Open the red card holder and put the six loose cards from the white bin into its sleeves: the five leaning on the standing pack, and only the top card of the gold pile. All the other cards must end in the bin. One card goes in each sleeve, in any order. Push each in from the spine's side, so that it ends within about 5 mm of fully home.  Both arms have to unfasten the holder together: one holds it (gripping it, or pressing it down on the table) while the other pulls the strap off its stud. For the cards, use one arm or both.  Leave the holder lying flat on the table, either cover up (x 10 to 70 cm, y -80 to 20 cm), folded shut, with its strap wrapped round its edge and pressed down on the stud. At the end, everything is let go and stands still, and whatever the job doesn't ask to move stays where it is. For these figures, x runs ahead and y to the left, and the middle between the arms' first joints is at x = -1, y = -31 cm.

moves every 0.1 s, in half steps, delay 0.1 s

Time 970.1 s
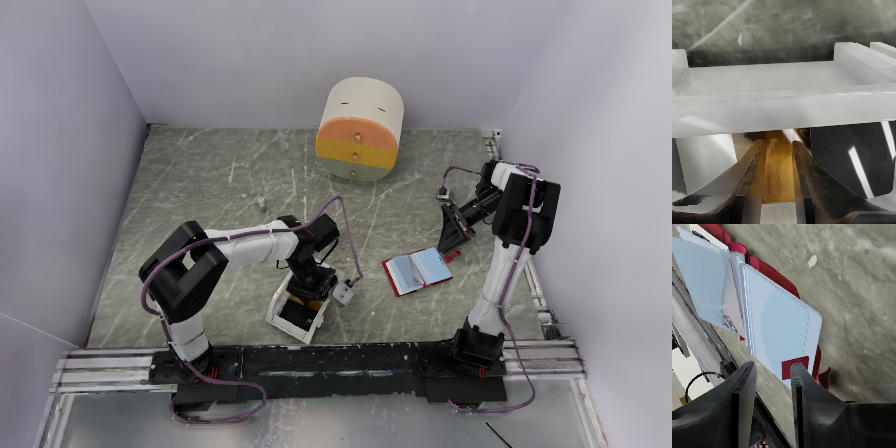C558 R576726371426561471557579522023 L493730334532589468452486413014

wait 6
L498500498502500498494
L499498496502500498494
L495498493502500498488
L493498495504500499493
L495500495
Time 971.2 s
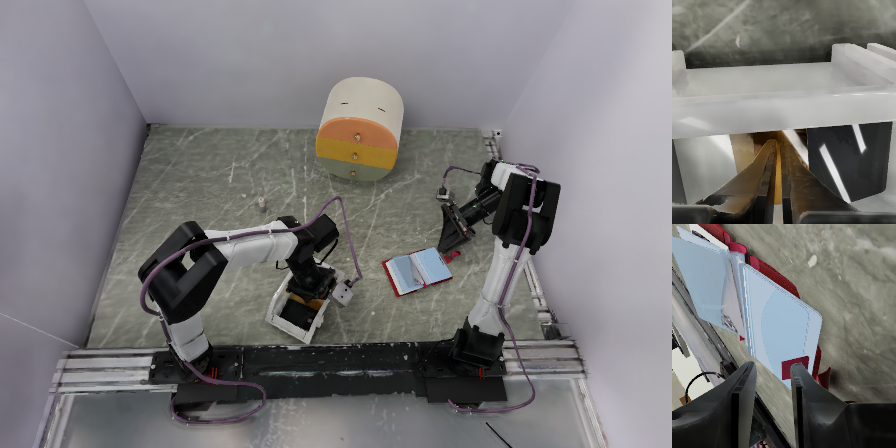C558 R576726371426561471557579522023 L493730333532589468452486413001

L494502497
L494502497
L494502497
L494502497
L494502497
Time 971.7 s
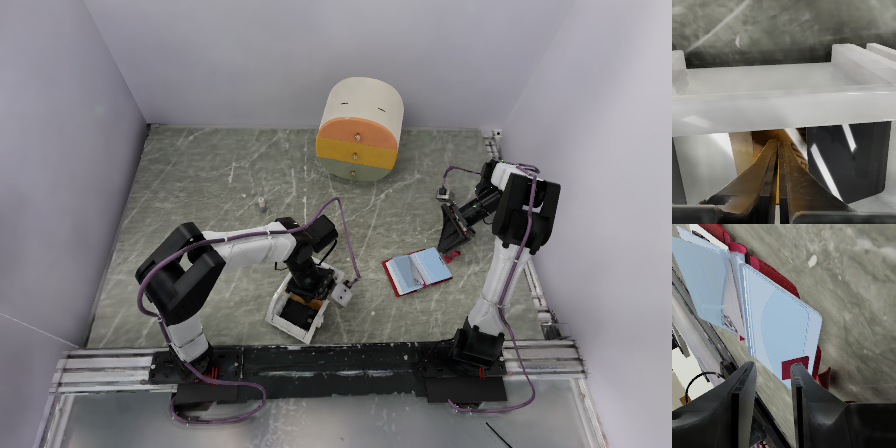C558 R576726371426561471557579522023 L493730333533589469452487413000

L494502497
L494502497
L494502497
L494502497
L494502497
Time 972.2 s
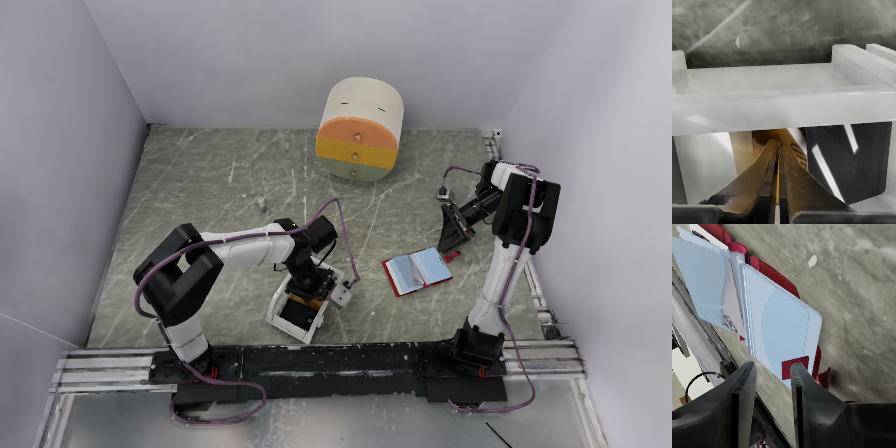C558 R576726371426561471557579522023 L493730333534589470452489413000

L494502497
L494502497
L494502497
L494502497
L496502501
L497502504
L501502508
L503504510
L504504513
L506504517
L506504515
L506504515
L506504513
L506504515
L506504515
L506504515
L506504511
L505504511
